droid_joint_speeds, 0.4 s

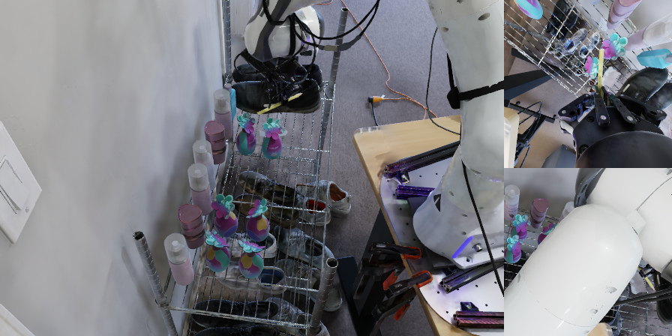R joints -42 39 -17 -116 23 149 76, 282 -494 -20, -3 6 -100, 47 -88 -6, 9. Camera 448 477 856, -5 -64 -77, -100 8 -1

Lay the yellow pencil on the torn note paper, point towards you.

[-0.13, 0.60, -0.05, 0.68, 0.37, -0.18, 0.87, 1.00]
